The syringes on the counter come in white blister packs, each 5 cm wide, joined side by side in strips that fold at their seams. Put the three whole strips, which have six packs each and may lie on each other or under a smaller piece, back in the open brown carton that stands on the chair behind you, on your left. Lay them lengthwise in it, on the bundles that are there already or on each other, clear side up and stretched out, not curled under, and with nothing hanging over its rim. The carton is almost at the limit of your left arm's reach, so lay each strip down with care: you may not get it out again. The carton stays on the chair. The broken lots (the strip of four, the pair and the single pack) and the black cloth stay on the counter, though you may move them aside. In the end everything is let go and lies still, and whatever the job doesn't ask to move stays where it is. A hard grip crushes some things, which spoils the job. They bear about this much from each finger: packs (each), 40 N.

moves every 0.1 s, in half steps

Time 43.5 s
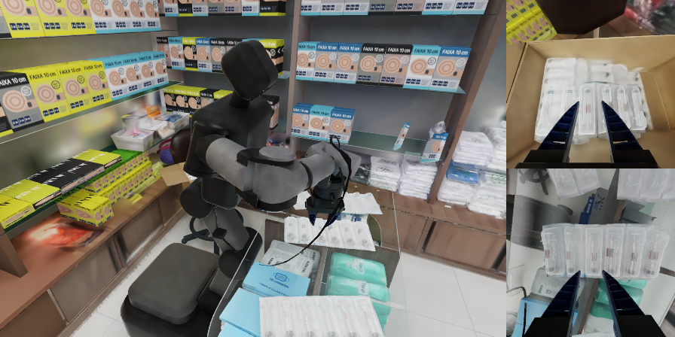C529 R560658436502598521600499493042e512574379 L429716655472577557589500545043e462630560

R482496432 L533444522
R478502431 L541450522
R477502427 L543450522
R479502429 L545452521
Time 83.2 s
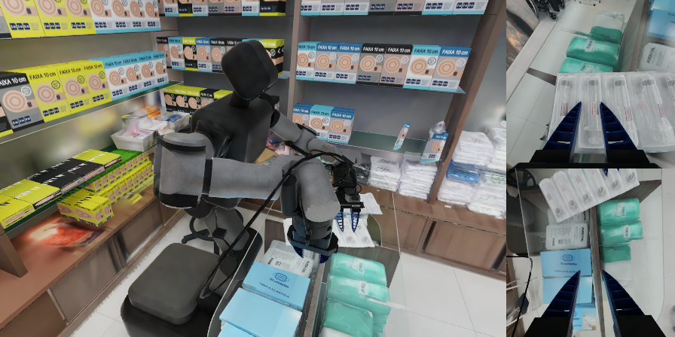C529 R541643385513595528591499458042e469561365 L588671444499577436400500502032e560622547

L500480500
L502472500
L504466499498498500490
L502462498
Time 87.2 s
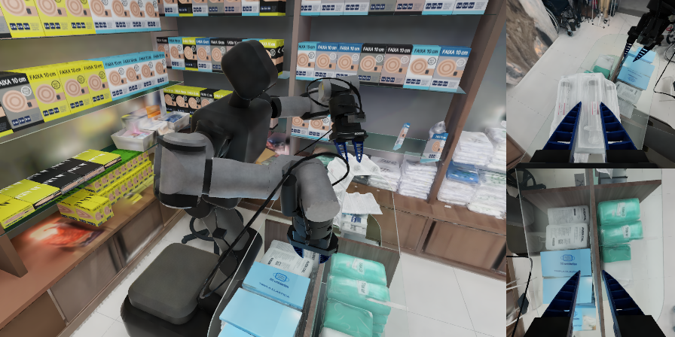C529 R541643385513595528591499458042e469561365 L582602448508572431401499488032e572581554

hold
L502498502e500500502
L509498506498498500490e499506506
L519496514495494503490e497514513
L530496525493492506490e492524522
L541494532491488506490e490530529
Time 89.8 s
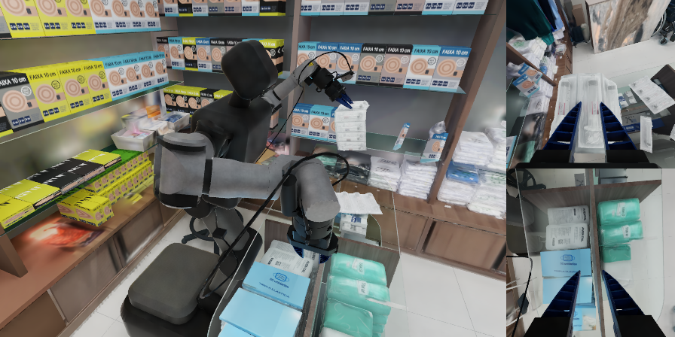C529 R541643385513595528591499458042e469561365 L620591579572560466450512414032e521590602

L473462577518488496490e466464511
L476466564516490497490e469470508
L480470549516492497490e475474505
L483476538512494498490e480478504
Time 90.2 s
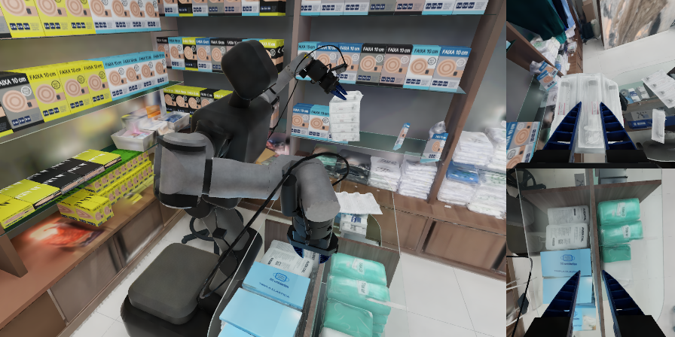C529 R541643385513595528591499458042e469561365 L616584591576561477456522413032e516584604

L487482525510496498490e486484503
L493490516e492492502
L497498505e498496500
hold
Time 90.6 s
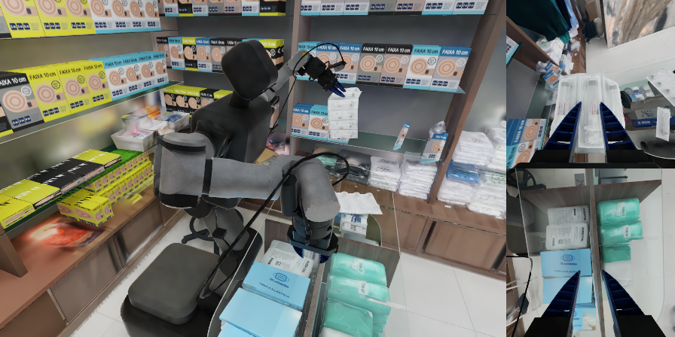C529 R541643385513595528591499458042e469561365 L615581594577561480457525413032e514583604

hold
hold
hold
L498504509500498500490e498502500
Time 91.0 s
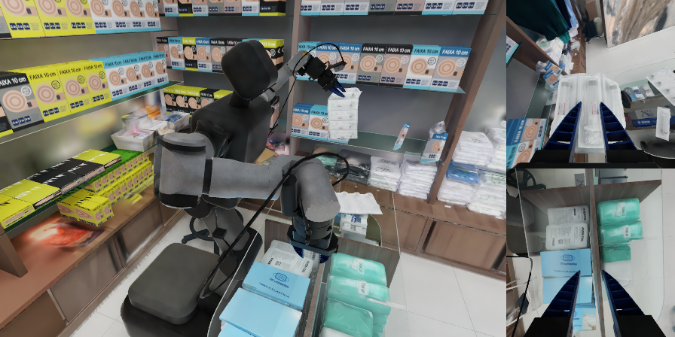C529 R541643385513595528591499458042e469561365 L615582594577561480457525413032e514583604

L496508529498490500490e492508502
L492514559494478499490e486518501
L484520589490464500490e478528501
L473530616487454499490e471536500
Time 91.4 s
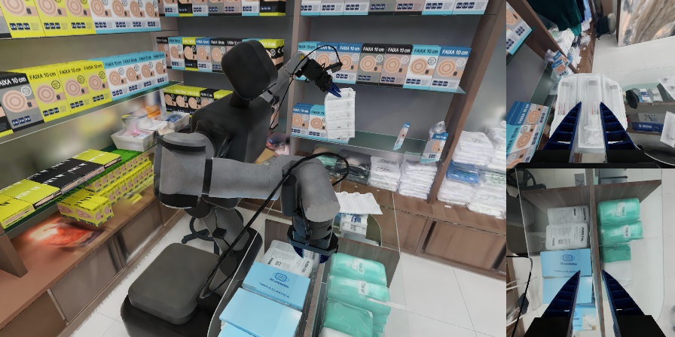C529 R541643385513595528591499458042e469561365 L612585608579561493475521406032e511587604

L460538635485446497490e465542497
L441548651481438498490e460548496
L421558661481432498490e459552490
L398572670479426498490e454558487
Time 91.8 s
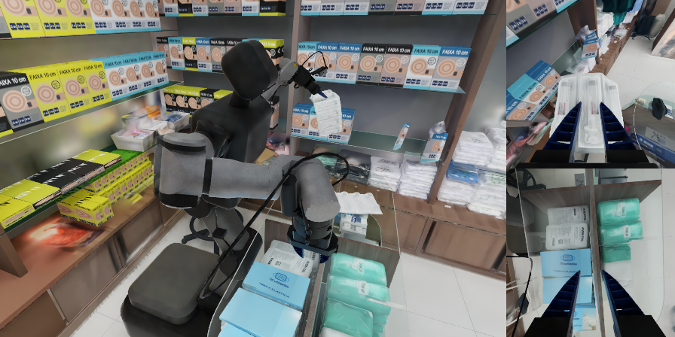C529 R541643385513595528591499458042e469561365 L599596640577560522521509403032e503597603

L373586667477422497490e451560481
L349596660479418496490e448562476
L326606646479416498490e449562470
L305610626481416498490e452560465
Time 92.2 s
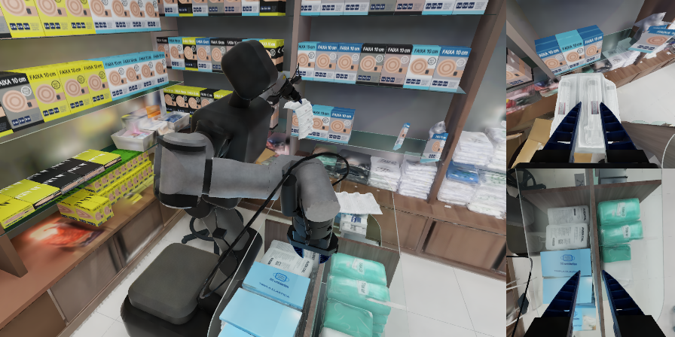C529 R541643385513595528591499458042e469561365 L566615672555564554573495431032e492609598

L290614601482416500490e451558461
L280614574484416501490e454554456
L277608548488420502490e456550454
L280604523491426504490e459548451
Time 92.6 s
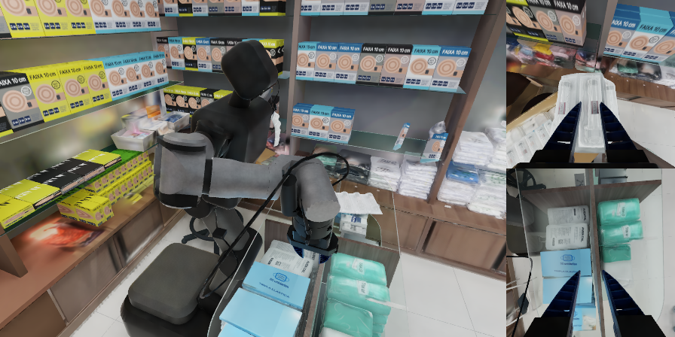C529 R541643385513595528591499458042e469561365 L521637686516571569599492485032e483619589

L290592503493430506490e464542452
L309580484495436507490e470536455
L329568472497444507490e473530459
L354556465497454507490e478524462
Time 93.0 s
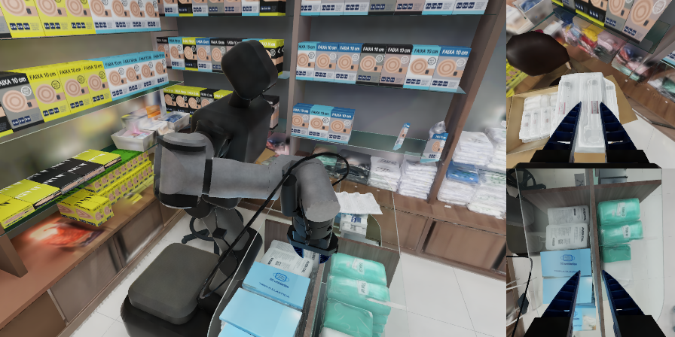C529 R541643385513595528591499458042e469561365 L483652683482572567596496529032e477626580

L383542467497464507490e483518469
L419528472499474506490e489512478
L453518481499484504490e493508487
L482508491e499504494
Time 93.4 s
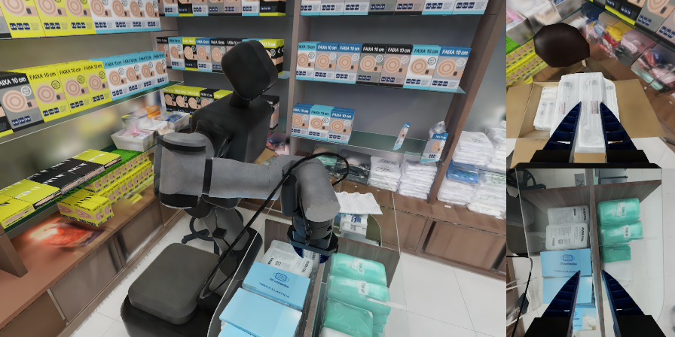C529 R541643385513595528591499458042e469561365 L468657678469572562590500544032e475629576

hold
hold
hold
hold
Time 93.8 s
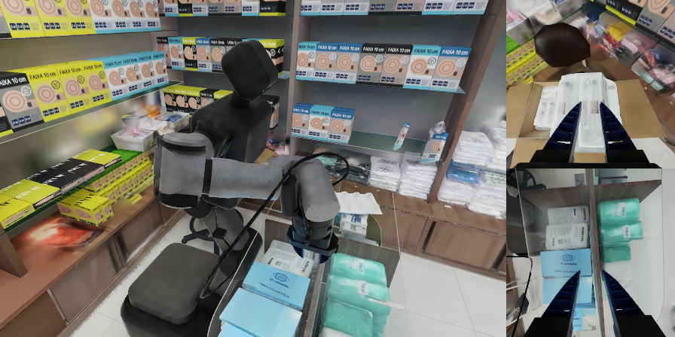C529 R541643385513595528591499458042e469561365 L468657678469572562590500545032e475629576

hold
hold
hold
hold
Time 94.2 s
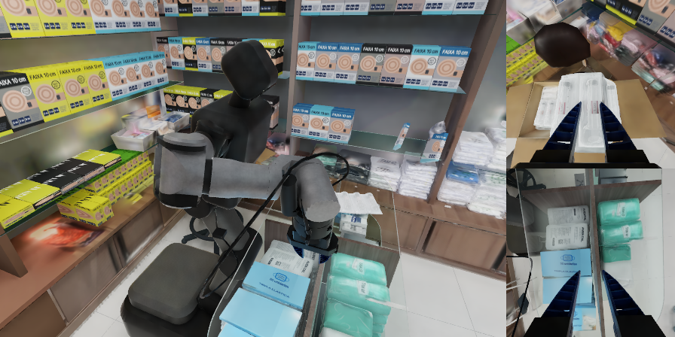C529 R541643385513595528591499458042e469561365 L468657678469572562590500545032e475629576

hold
hold
hold
L494528499498500498490
L487558497493500495490
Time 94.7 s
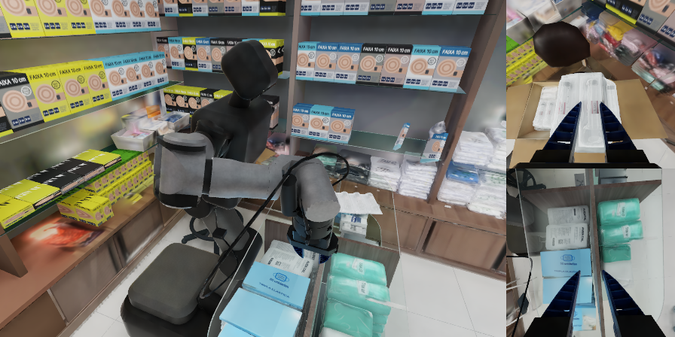C529 R541643385513595528591499458042e469561365 L467661678470573561590500544032e474629576

L481572490491500496490e477496486
L481568490493500495490e469490488
L469562486
L462562483
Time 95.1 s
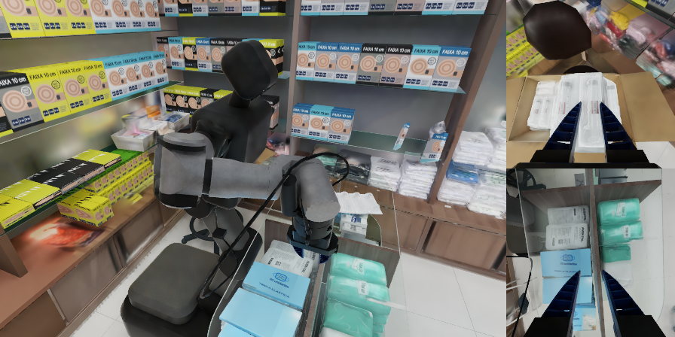C529 R541643385513595528591499458042e469561365 L462674676472576559590499544032e471629573

L461560481
L463558481e474494481
L457552478e467490478
L445546473
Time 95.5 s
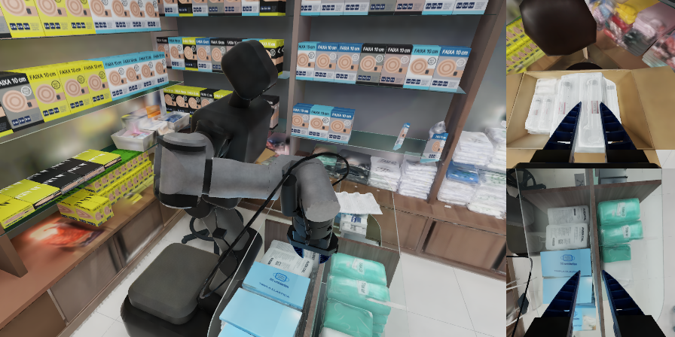C529 R541643385513595528591499458042e469561365 L454685673472576559590499544032e466629568

L443542471
L445540471
L443536471
L441534471
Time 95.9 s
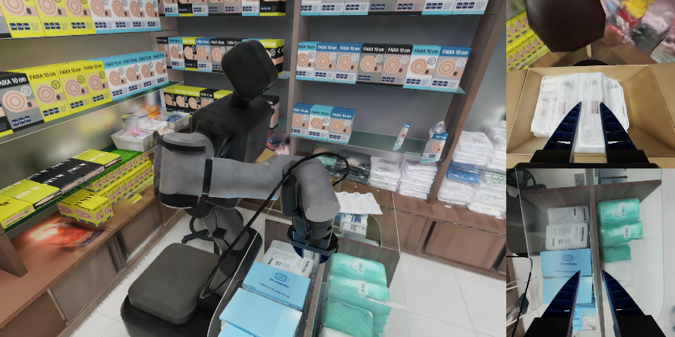C529 R541643385513595528591499458042e469561365 L444693667472576559590500544032e463630562

L441532473e478490484
L439532474e479488486
L439532472
L439534470
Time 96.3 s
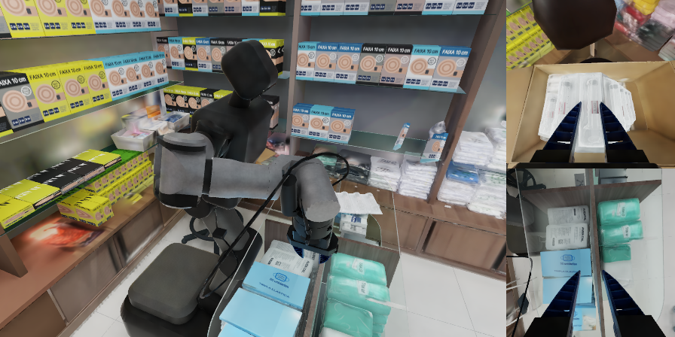C529 R541643385513595528591499458042e469561365 L433699663472576559590499544032e460628559

L441536469
L463520481
L486506491
hold
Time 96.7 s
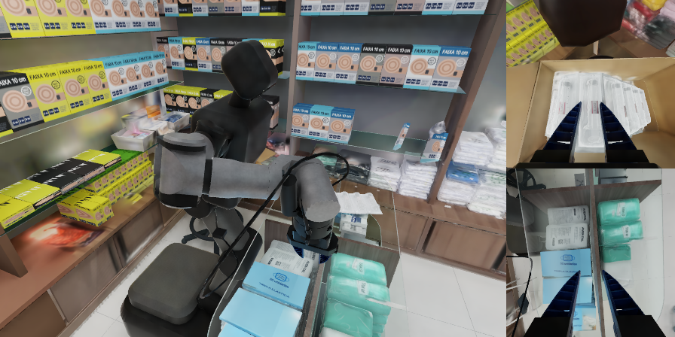C529 R541643385513595528591499458042e469561365 L426703659471576558590500545032e459628558

hold
hold
L480514502498500500490
L459532500
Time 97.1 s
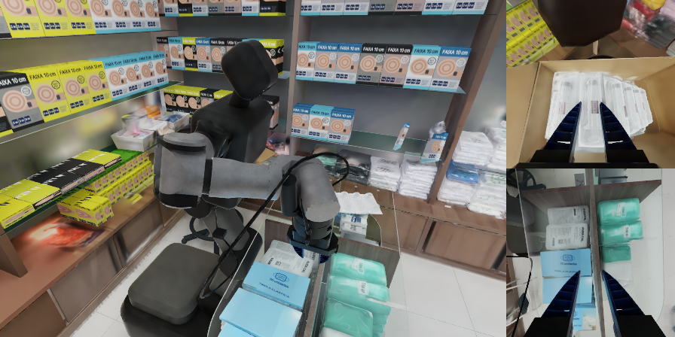C529 R541643385513595528591499458042e469561365 L424705660472576558590500544032e459627560

L448536486
L448532476
L455530470
L468526474
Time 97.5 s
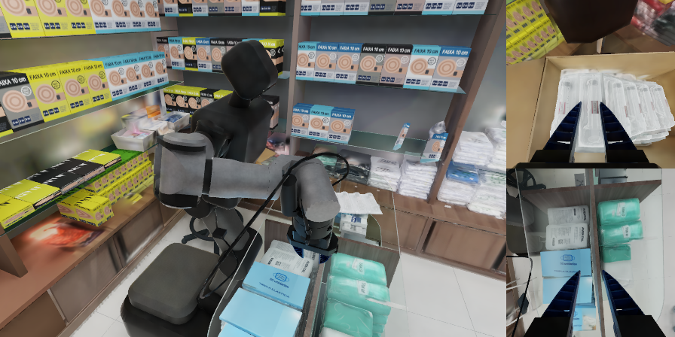C529 R541643385513595528591499458042e469561365 L415711656471576558590500544032e460626563

L477524476
L487514486
L496514489
L502516489
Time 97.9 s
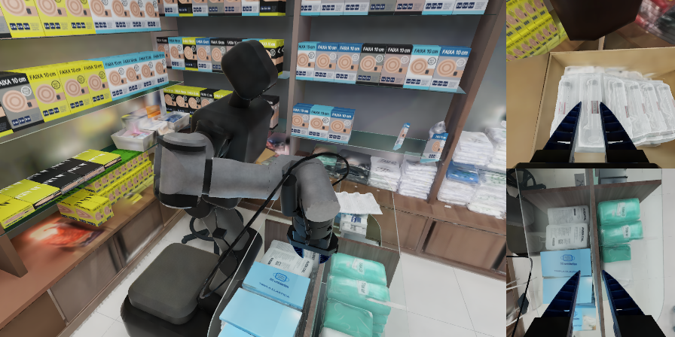C529 R541643385513595528591499458042e469561365 L413714653471576558590500544032e460626563

L501520485
L501518487
L500514488
L500512490
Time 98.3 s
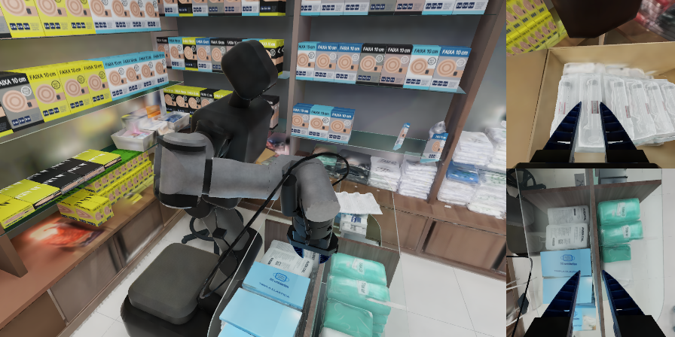C529 R541643385513595528591499458042e469561365 L413716651471576558590500544032e461627563

L500514488
L500514488
L500512490
L501506494
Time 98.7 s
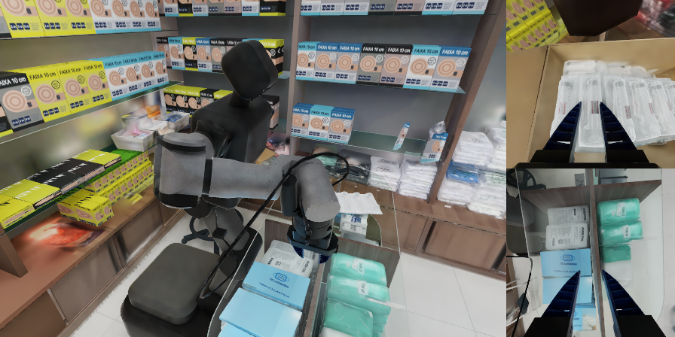C529 R541643385513595528591499458042e469561365 L413718650471576558590500544032e461627563

L501504496
hold
hold
hold
